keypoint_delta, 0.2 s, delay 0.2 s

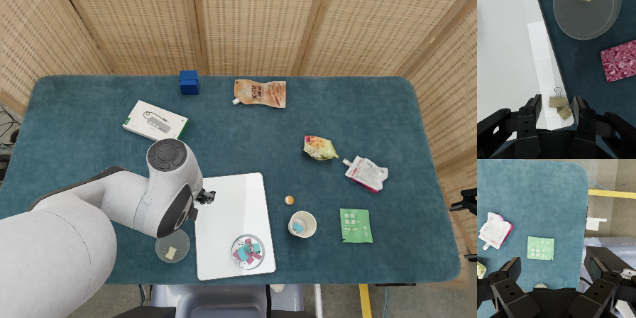R 463 567 66, 0 100 0, 5 0 -100, 85. L -108 791 184, 2 100 -1, -98 2 21, 42. Camera 869, 2 93 36, 100 -2 0

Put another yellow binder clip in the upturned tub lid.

R500500500 L503529499506499497486501502
